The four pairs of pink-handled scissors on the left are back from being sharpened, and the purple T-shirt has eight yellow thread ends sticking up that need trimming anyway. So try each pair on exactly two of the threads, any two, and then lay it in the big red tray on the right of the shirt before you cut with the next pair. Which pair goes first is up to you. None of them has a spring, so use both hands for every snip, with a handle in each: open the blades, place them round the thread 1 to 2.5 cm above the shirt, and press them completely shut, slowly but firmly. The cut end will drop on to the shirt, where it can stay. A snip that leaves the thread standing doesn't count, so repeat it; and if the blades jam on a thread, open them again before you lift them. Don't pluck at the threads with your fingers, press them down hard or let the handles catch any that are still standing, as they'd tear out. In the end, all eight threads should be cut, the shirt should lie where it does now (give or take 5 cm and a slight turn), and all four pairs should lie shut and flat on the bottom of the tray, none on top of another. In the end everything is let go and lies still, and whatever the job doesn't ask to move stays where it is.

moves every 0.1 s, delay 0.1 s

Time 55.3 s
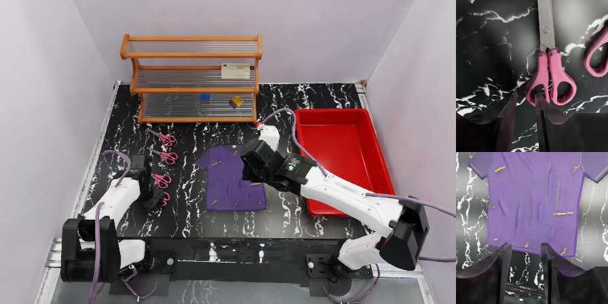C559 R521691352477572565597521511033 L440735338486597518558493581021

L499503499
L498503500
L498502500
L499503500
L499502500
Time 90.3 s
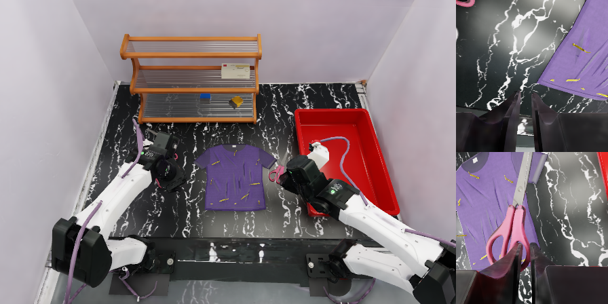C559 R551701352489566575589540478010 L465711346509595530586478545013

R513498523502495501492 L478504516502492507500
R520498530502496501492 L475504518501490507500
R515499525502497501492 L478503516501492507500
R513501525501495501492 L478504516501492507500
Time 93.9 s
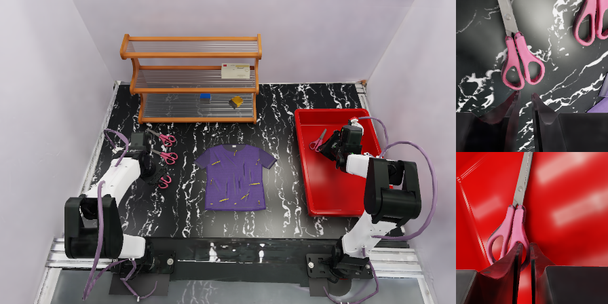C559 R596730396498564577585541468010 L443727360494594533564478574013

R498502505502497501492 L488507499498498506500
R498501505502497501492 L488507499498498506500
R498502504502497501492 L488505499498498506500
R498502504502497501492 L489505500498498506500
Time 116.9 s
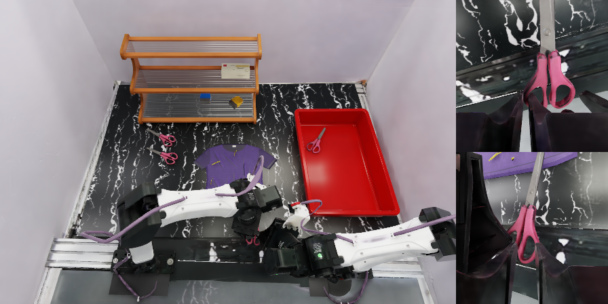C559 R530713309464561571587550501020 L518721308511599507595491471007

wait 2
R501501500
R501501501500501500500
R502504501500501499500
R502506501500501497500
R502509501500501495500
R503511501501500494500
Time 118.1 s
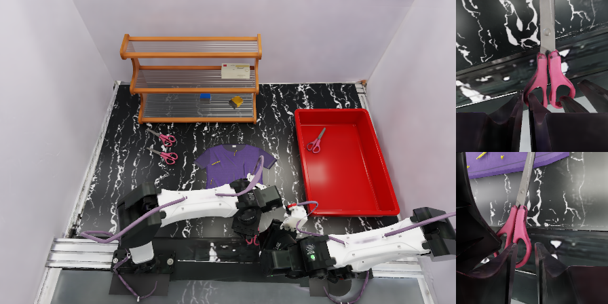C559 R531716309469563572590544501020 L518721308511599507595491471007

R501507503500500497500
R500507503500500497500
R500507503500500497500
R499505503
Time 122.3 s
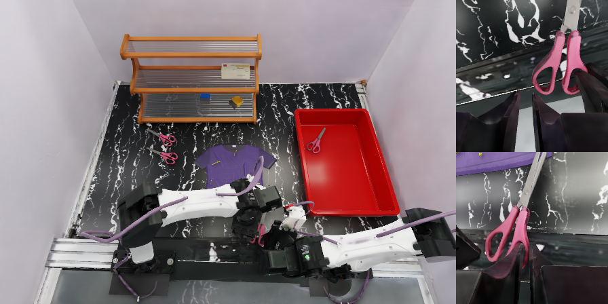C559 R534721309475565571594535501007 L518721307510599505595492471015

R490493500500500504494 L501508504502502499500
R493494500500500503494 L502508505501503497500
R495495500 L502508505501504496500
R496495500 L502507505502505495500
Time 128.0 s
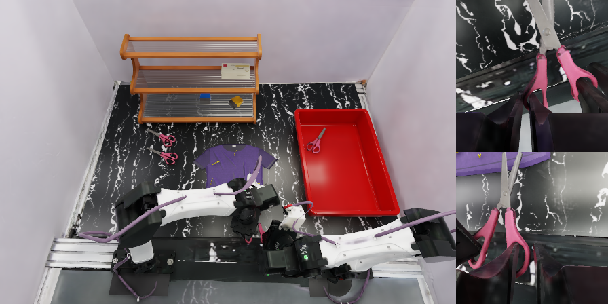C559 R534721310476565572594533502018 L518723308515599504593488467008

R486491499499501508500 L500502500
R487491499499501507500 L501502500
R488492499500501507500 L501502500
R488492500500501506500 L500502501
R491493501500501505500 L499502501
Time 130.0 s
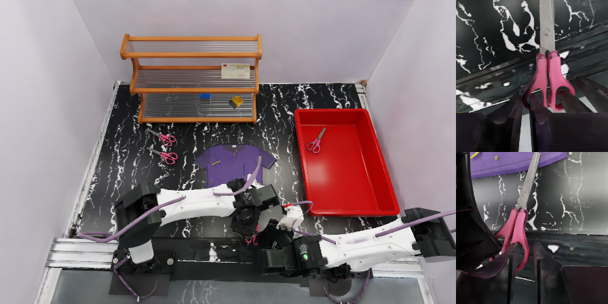C559 R530719310472563572592540500018 L518723308516599504593487467008

R502502500
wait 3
R499497500499500501500
R499495500499500503500
R498490499499500505500
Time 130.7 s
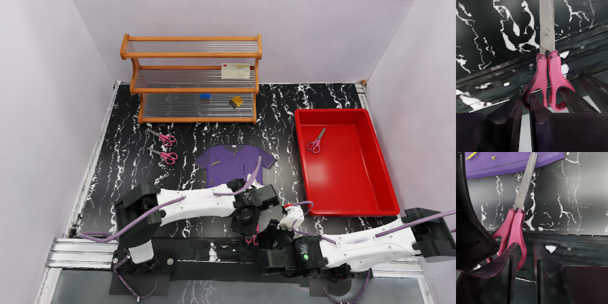C559 R531719310472563572592539500018 L518723308516599504593487467008

R497486499499499507500
R497485498499500507500
R498486498499501507500
R498488497499501506500
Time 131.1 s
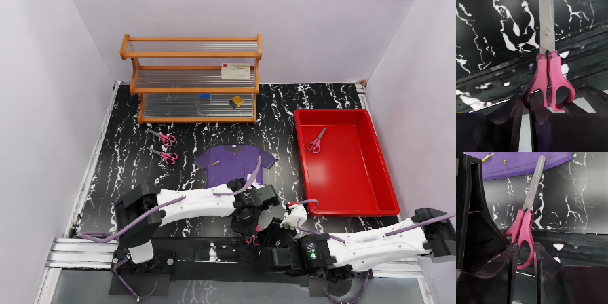C559 R530715310468562572589546500018 L518723308516599504593487467008

R498491498499501504500
R498490497499502504504 L500498501502500502493
R498490496499503504500 L500496501503500504493
R497490496499503504500 L501494501505500506493
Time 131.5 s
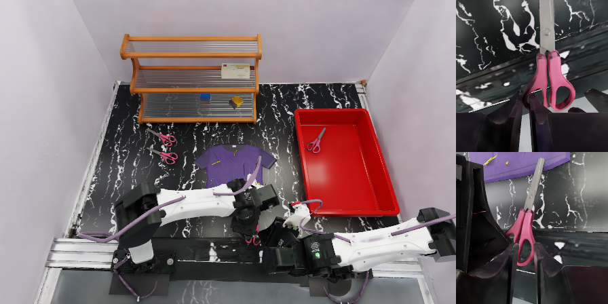C559 R531714310468561572588548498019 L518723308515599504593487467008

R495489497499502504500 L503491501507501507493
R493489499499501504500 L505493502506500505493
R492489498500500504500 L502498503504499504493
R491489498500500504500 L500501504503498503493
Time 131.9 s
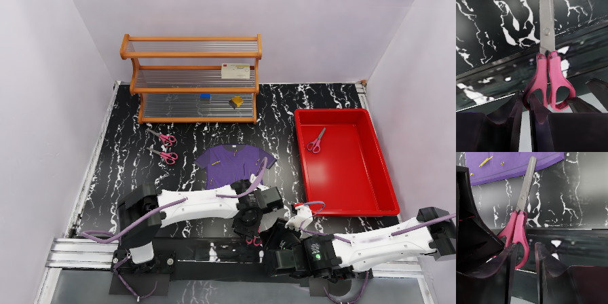C559 R533714309469562572587548496021 L518720307512599507593492464008

R491489498500500504500 L501501504503498502493
R492490499 L503501504502498502493
R495494499 L503501504502498502493
R498498499 L503501503
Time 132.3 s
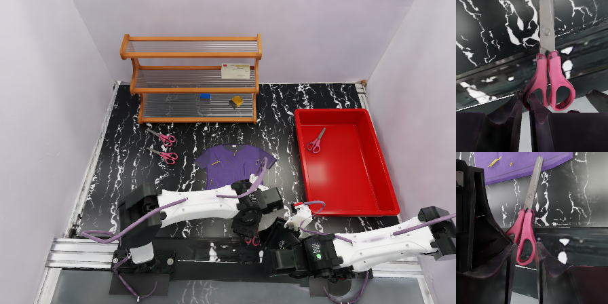C559 R531711309467561572586551496021 L518721308510599509593494464008

L503500502
L502499501
L502498500
hold
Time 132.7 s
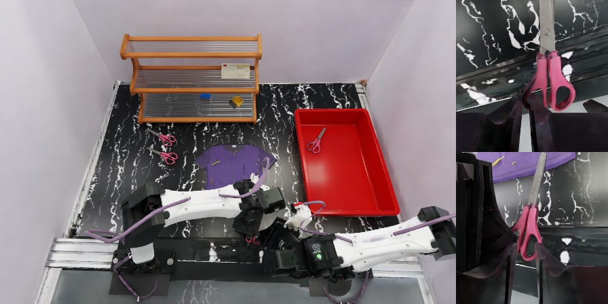C559 R530711309467560572585552496021 L518721308509599510594495466008

hold
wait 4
R500502500501501502500
R501503500502502505500
R501505500502503506500
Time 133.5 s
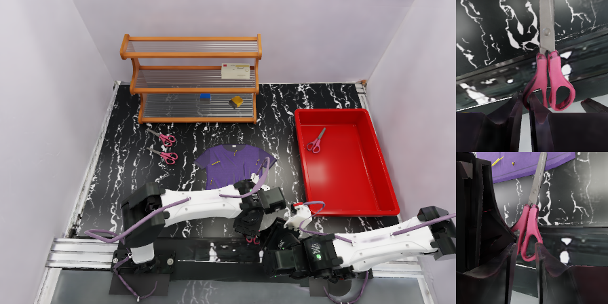C559 R530711308467560573585552496021 L519721308509599510594495466008

R502507500503503507500
R504508502502503505500
R504507502501502504500
R503505503501502503500
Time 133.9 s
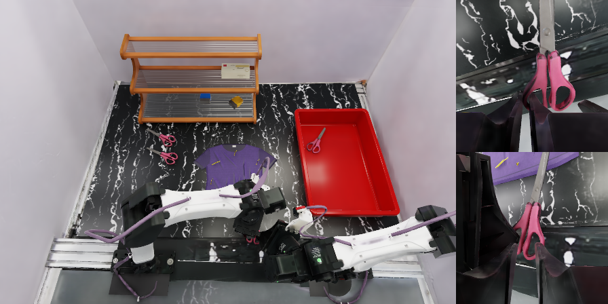C559 R530711308465557574583556496021 L519721308509599510594495466008

R503505502
R504506502
R503506501
R501503500
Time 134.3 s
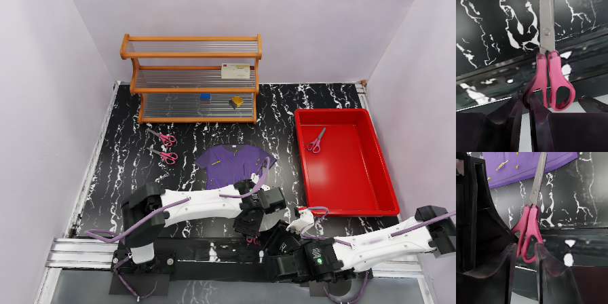C559 R531712308465556575582558495021 L519721308509599510594495466008

hold
hold
hold
hold
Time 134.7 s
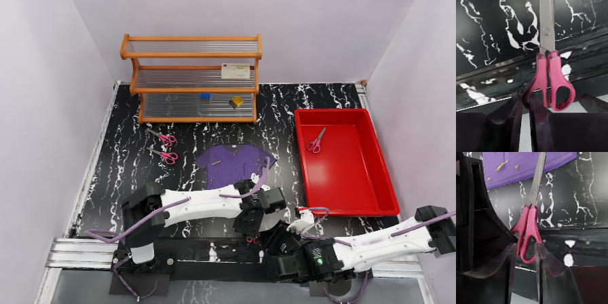C559 R531712308465555576581559495021 L519721308509599510594495466008

hold
R501501501
R501501501500500498500
R501504501500500497500
R501506501500500496500
R501509501501500494500
R502511501501500492500
R502512501501500492500
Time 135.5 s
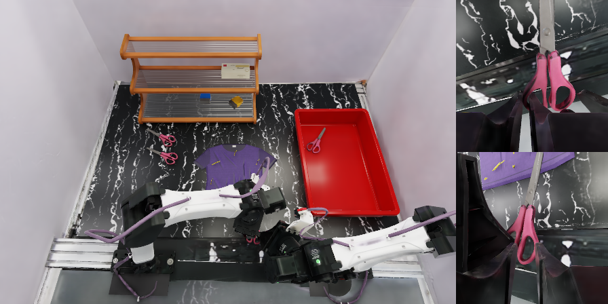C559 R531714308466556576583556495021 L519721308509599510594495466008

R502511501501500493500
R502508501500500494500
R501507502500500495500
R500507503500500495500
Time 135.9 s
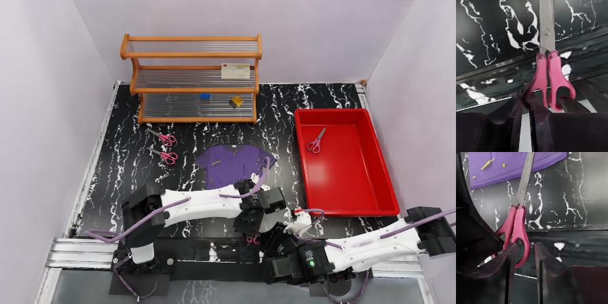C559 R531717309469557576586551496021 L519721308509599510594495466008

R500507503500500495500
R500507503500500495500
R500505502500500496500
R500503502500499497500
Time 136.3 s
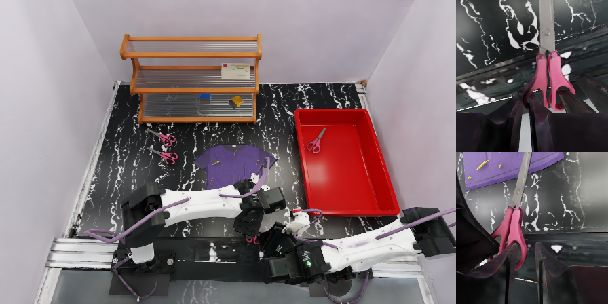C559 R531718309471557577587549496021 L519721308509599510594495466008

R500502501
R500502501
R501502501
R501502501
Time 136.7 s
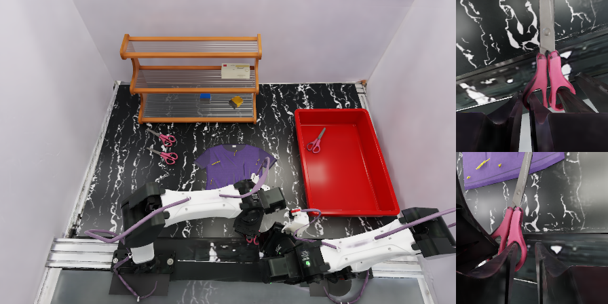C559 R531718309471557577588548497021 L519721308509599510594495466008

hold
hold
hold
hold
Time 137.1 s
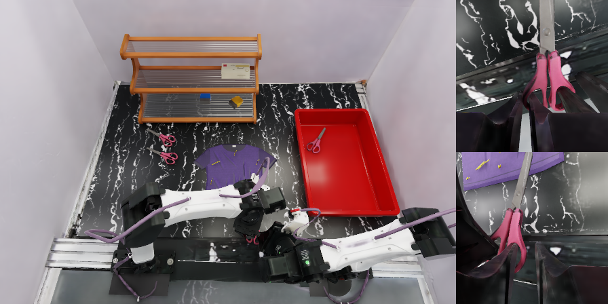C559 R531718310472557577588548497021 L519721308509599510594495466008

hold
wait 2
R500501499499500499480
R500501499499500499480
R501501499499500499487
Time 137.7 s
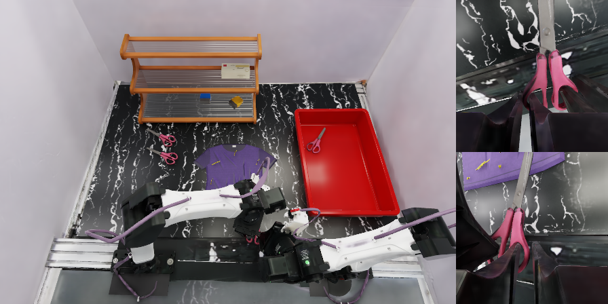C559 R531718310471557577588548497012 L519721309508599511594496466008

R502500500499500499493
R502500500499500499493
R501500500499500499493
hold
hold
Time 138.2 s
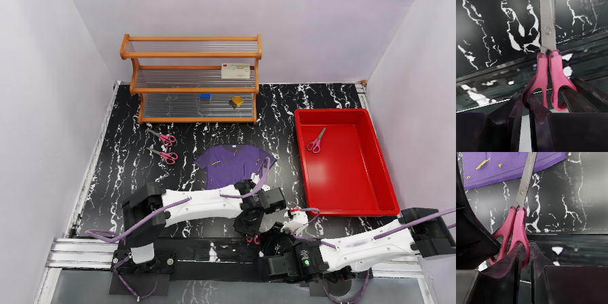C559 R531718310471558576588548497009 L519721309508599511594496466008

hold
hold
hold
hold
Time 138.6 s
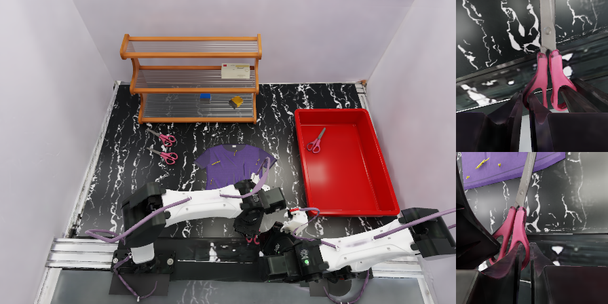C559 R531718309471558576588548496009 L519721309508599511594496466008

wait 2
R501501500501499500493 L499501500500501499493
R501502501500497500493 L499502501500502499493
R502503501501495500493 L498503502500504499493
R502504502501493501493 L496504503501505498493
R503506502502491502493 L494506504501507498493
R501507503503490502493 L492507505501509498493
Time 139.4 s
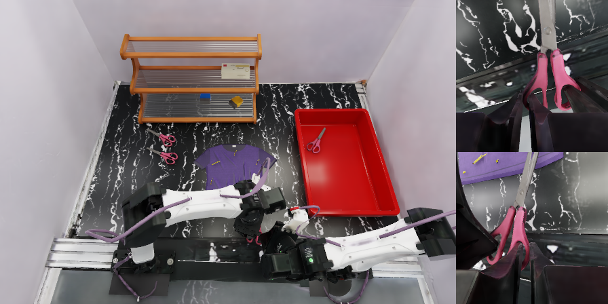C559 R532719309469560574589546500009 L519722309510599510593494464007

R500507504504488503493 L491506506501511498493
R500507505504487504493 L490506506502512497493
R500507506504485504493 L490506506502512497493
R500506505504485503493 L490506506502513497493
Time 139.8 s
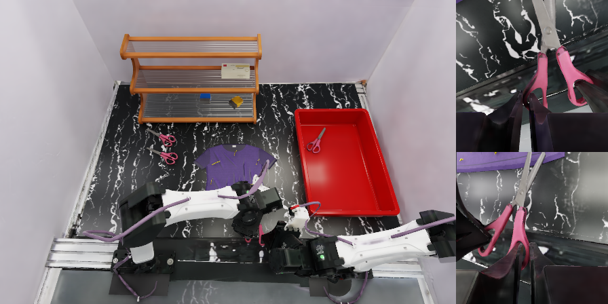C559 R534722310459559570588547512009 L518725309513599510589492456007

R499505506504486503493 L490505506502512497493
R499505505504488502493 L490505505501511498493
R498505505504489502493 L491504504501510498493
R498504504504491502493 L492504504501509499493
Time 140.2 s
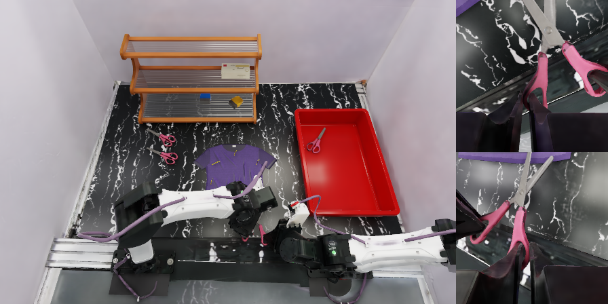C559 R535724311449558564585548524009 L517727311517598509585490448007

R498503504504492502493 L492503504501508499493
R497501503504494503493 L493503503501507499493
R497500504503496503493 L494502503501505499493
R496499505503498503493 L495500504501504500493
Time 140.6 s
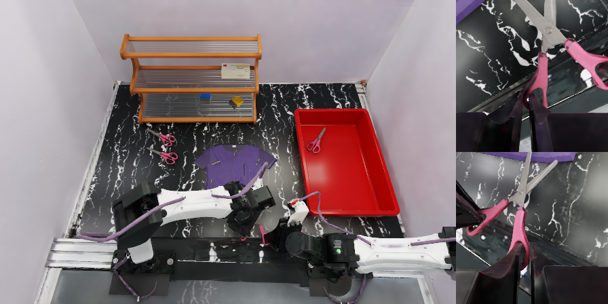C559 R535725311444557560582548531009 L516728311519598508581489443007

R497498508503500503493 L496500506
R497498510503501503493 L498500509
R498499513503501503493 L499500512
R499499516503501504493 L500500515
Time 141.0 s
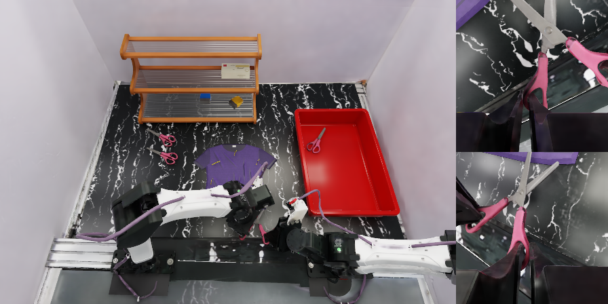C559 R535725312443557559582547533008 L515728312519598508580490441007

R500499518502502504493 L501500517
R501500517502502503493 L503501516
R501501515502502503493 L503502514
R501501513502502503493 L502503511
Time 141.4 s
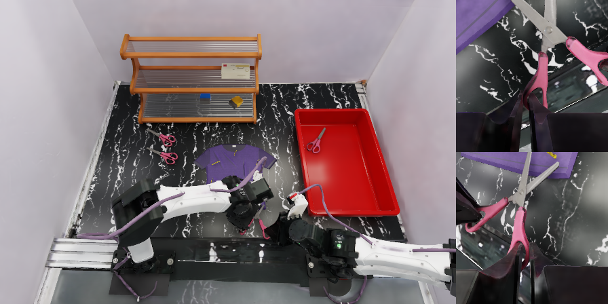C559 R536724316442557559581548534008 L516727316520598509580489442007

R500501512502502503493 L502503511
R500501511502502503493 L501502510
R499501510502502503493 L501502509
R499501510502502503493 L501502508
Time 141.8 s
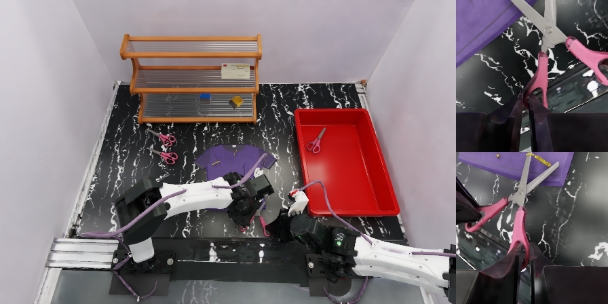C559 R536725319442557559581548534008 L516728319520598509580489441007

R499500508502502503493 L500502507
R499500507502503502493 L501502505
R498500505503503502493 L500502504
R498500505503503502493 L500502503
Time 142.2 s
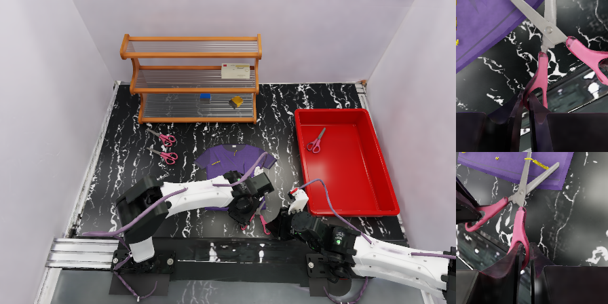C559 R536725320442557558581548534008 L516728320520598509580489441007

R498500505503503502493 L500502503
R499500505503503502493 L501502503
R499500505503503502493 L501502503
R500499505502503502493 L501501503
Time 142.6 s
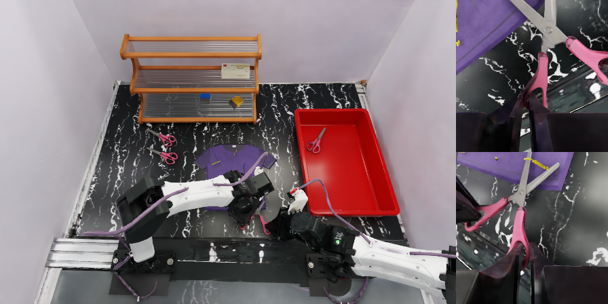C559 R536726320442556559581548534008 L516728320519598508580490441007

R499497505502503502493
R499496504502502502493
R499496503
R499496503
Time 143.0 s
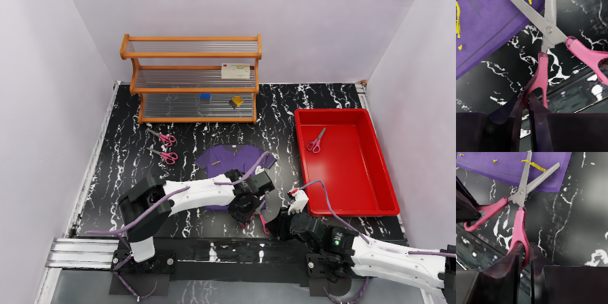C559 R536726321442555560581548534008 L516728321519598509579490440007

R499496502
R499497501
R499497501
R499498501
hold
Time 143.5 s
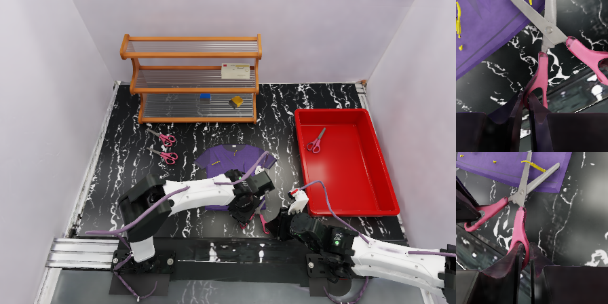C559 R536726321442555560581548533008 L516728321519598509579490440007

hold
R499498501
R499498501
R499498501
R499498501
hold
R499498501
R499498501
R498498500500503500493 L501499499500497500494
R498498500500505499493 L501498499500495501494
R496497500500509499493 L502498498501492501494
R495495501499511499493 L502497498501489502494
R494495500499513498493 L503497498502487502494
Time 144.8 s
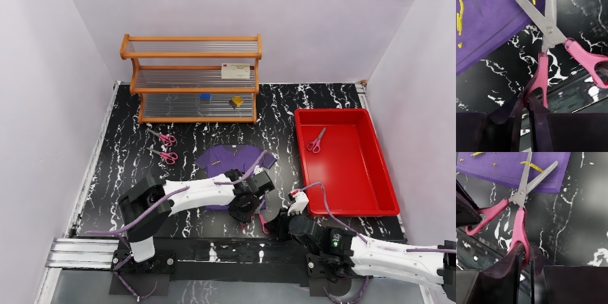C559 R536726321445555563582548530008 L516728321518598508582490444007

R495495500498514498493 L505497497503486503494
R496496499498515497493 L506498496503486503494
R497497499498515497493 L507499496503486503494
R498498499498515497493 L508501496503487502494
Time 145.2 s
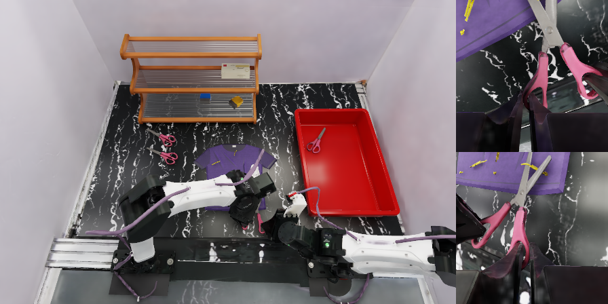C559 R533725320454555569586547520008 L517727320514598511589492455007

R498498499498515497493 L509501496503487502494
R499500498498515496493 L510501495503487502494
R500500498498515496493 L511500495503487502494
R501500499498511496493 L510501496503490501494
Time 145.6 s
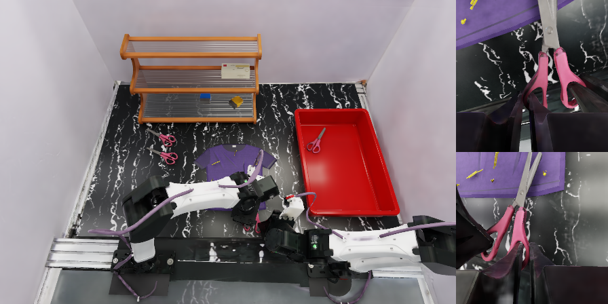C559 R531725320465557574589546507008 L518727319510598514595495468007

R502500499498508496493 L510500497502494501494
R503500499498504497493 L508500498502497500494
R503500498499502497493 L507500498
R503501498499501497493 L506500498
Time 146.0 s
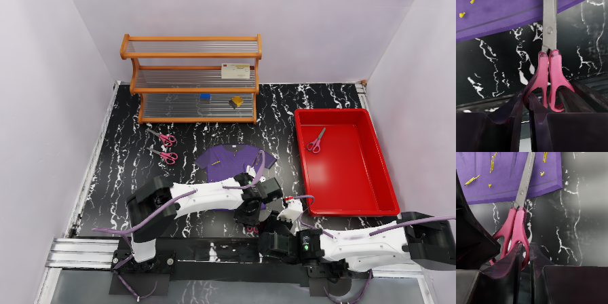C559 R531725320471558576589545500008 L519727319508599515597497475007

R503500498499501497493 L505500498
R503501499499501497493 L506500498
R503500499499501497493 L506500499
R503500499499500497493 L505500499
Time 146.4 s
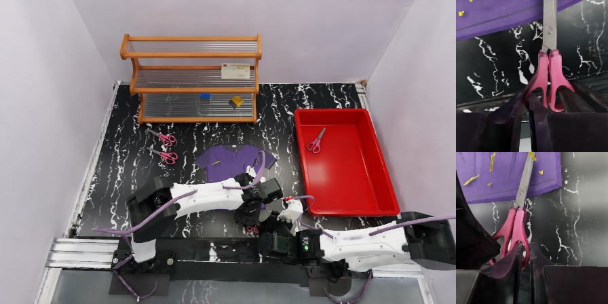C559 R531725320471558576589545500008 L519727318507598516597497475007

R502500499 L505500499
L503500499
L503500499
L502500499
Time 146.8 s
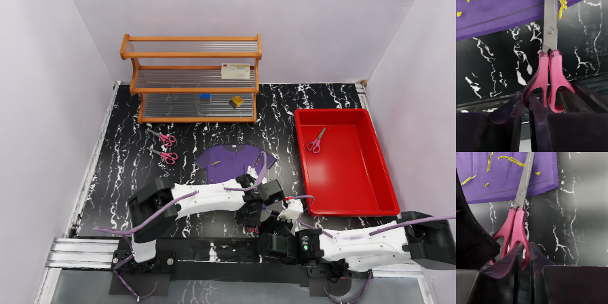C559 R532724320473559576591543500008 L520727318507598517597497475007

L502500499
hold
hold
hold
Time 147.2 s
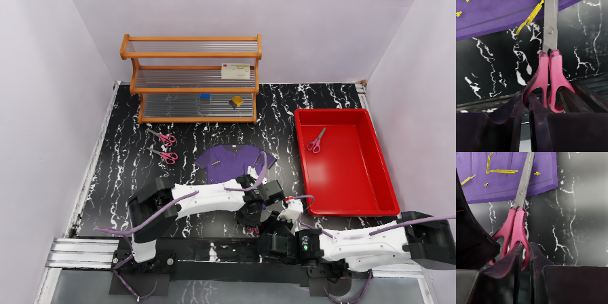C559 R532724320473559576591542500008 L520727318507598517597497475007

hold
hold
hold
hold
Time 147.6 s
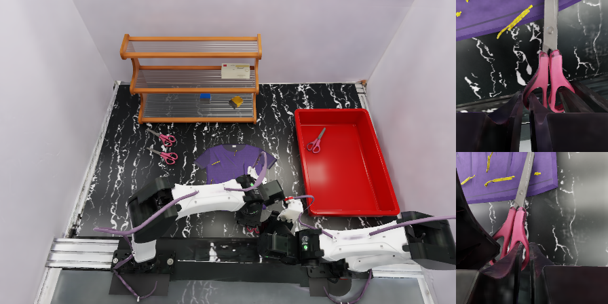C559 R532724320473559576591542500008 L520727318507598518597497475007

hold
hold
hold
hold
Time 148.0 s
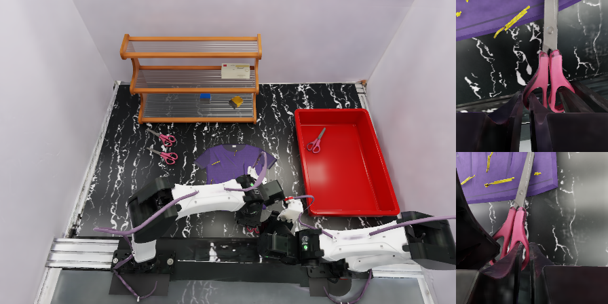C559 R532724320473559576591542500008 L520727318507598518597497475007

R499499497 L499499497
R498497495 L497497495
R496493490500498500493 L494494491500502500494
R495490486 L492491486
R496489491500494500493 L489489491498505498494
R497486498499491501493 L486488498497508496494
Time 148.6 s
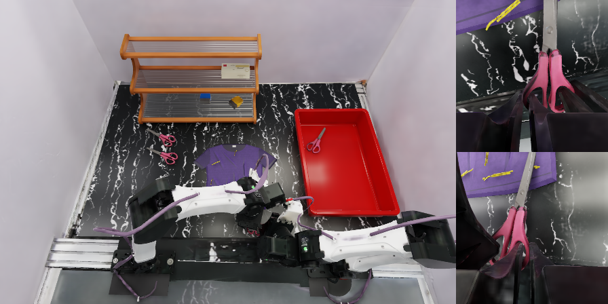C559 R532724317473560575592540501008 L520727316507598517596498473007

R500487510498487502493 L487489512495510494494
R504490519497484501493 L489492522494513492494
R507496524496482500493 L489498527493515492494
R506500523496479499493 L487502526492517493494
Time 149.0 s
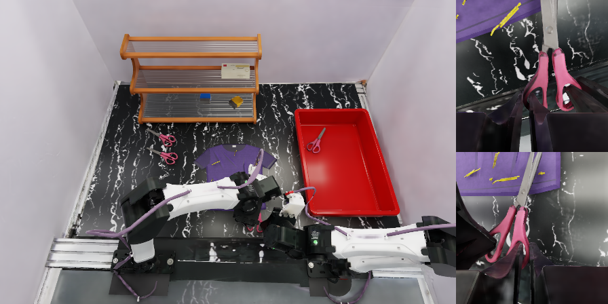C559 R533721321467563570591541506008 L520724320516598514594490467007

R503502519496478498493 L485504521492516495494
R502504514497478497494 L484505517492516496494
R501506509497479497494 L485507511492515498494
R502507507497481497494 L487507508492514498494
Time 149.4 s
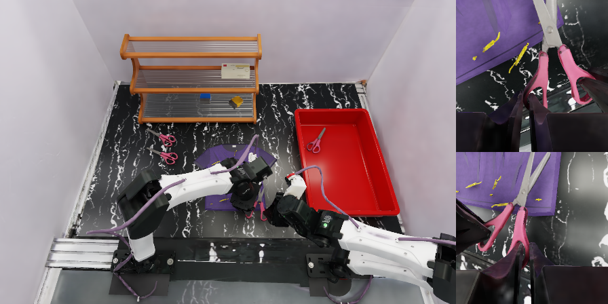C559 R536719329458566562589543515008 L520724329525596509588481457007

R501506504498483497494 L488507505492511499494
R500504503499486498494 L489505504493509499494
R498502501500489498494 L489502502494507500494
R497501500501492499494 L490501501495505501494
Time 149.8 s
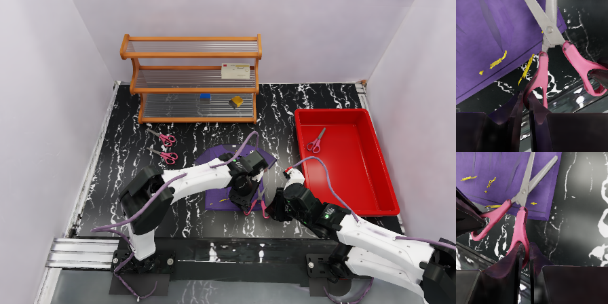C559 R537721332452569554587543523008 L519726331529596503583476450007

R497501500502494499494 L491501501496503501494
R497502501502495499494 L491501501496502501494
R496503502502496500494 L491503501497501501494
R496505502502496500494 L491505502496501501494
